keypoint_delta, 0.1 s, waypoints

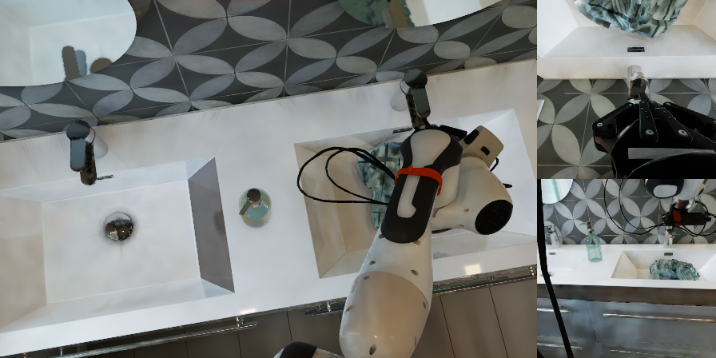R 342 1107 408, -8 69 72, -99 1 -13, 0. Camera 1375, 0 97 25, 100 0 0

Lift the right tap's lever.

R502503509498503496498502496
